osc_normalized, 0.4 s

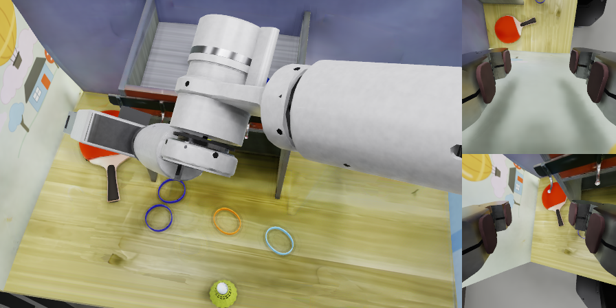R 432 218 382, 43 48 -77, 5 -86 -51, 101. L 427 433 514, -1 -3 -100, -100 0 1, 102. Camera 61 -51 1092, 45 7 -89, 15 -99 0

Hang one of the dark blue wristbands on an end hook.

[-0.030, -0.106, -0.236, -0.114, 0.001, 0.088, -1.00, 0.000, 0.000, 0.000, 0.000, 0.000, 0.000, -1.00]
